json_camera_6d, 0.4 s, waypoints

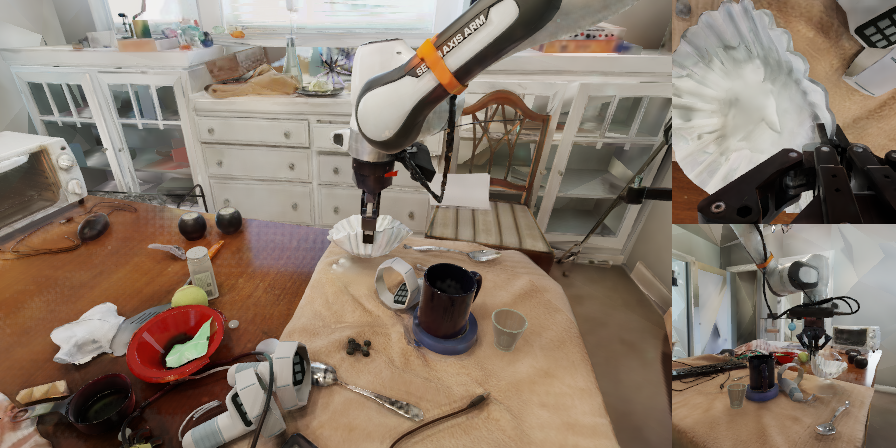R 63 24 731, -1 86 50, -12 50 -86, 6. Camera 507, -1 -86 -51
{"arm": {"position": [0.063, 0.024, 0.731], "rotation": [0.992, 0.071, -0.102, -0.124, 0.499, -0.858], "gripper": 0.006}}

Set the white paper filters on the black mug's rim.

{"arm": {"position": [0.096, -0.019, 0.647], "rotation": [0.992, 0.056, -0.116, -0.129, 0.506, -0.853], "gripper": 0.000}}
